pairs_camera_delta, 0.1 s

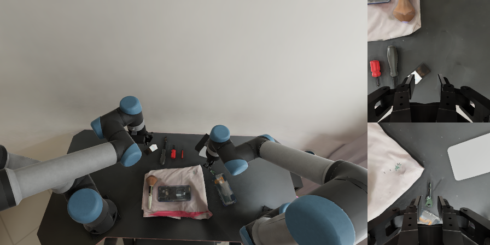R 136 208 1065, -3 58 82, 60 -64 47, 26. L -208 97 1024, -3 57 82, -100 -6 1, 36. Camera 1065, 2 -57 -82

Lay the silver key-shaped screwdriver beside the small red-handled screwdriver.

R: position x=-1 y=+4 z=+6 rotation rx=+0.4 ry=+0.7 rz=+1.4 grip=+1 | L: rotation rx=+0.0 ry=-0.1 rz=+0.0 grip=+1
